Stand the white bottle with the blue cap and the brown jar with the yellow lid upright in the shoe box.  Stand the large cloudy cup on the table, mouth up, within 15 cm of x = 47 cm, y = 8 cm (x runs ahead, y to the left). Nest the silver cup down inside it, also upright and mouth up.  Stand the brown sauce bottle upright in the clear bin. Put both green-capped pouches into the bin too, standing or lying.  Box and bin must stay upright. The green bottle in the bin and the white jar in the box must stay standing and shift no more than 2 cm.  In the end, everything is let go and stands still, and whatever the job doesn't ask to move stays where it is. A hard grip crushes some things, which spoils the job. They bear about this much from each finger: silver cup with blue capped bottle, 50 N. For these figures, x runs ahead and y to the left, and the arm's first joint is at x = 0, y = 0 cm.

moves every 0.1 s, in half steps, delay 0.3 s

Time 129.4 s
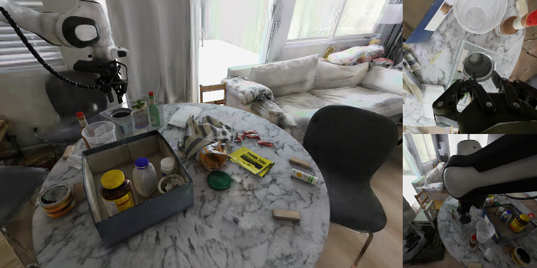C535 R409594441500600499404501527041e358498337

R502586515508498502500
R497576516508498502500
R496566513509498505500
R495552511509498505500
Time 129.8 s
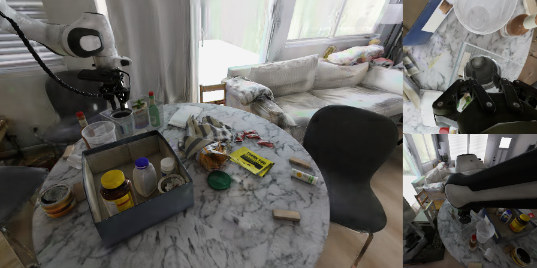C535 R410604440501600496404502527041e359501339

R493542508509498505500
R493526508509496505500
R491516508509496505500
R491508508509496505500
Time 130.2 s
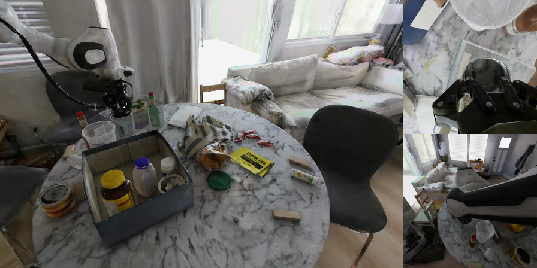C535 R411613441502600496404503528041e359505342

R491506508509498505500
R491506508509498505540
R492506506509498505540
R493504502507498504540
